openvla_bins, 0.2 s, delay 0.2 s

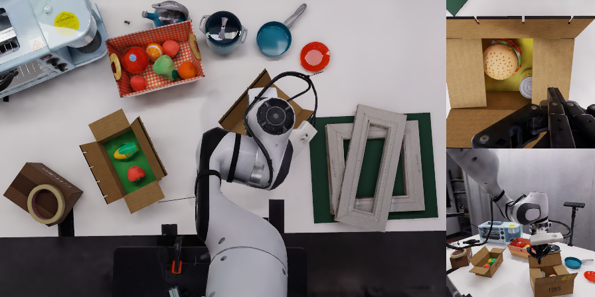R 91 -40 994, -1 5 100, -66 75 -4, 0. Camera 1165, 2 -6 -100

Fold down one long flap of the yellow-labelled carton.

147 142 125 128 128 128 0
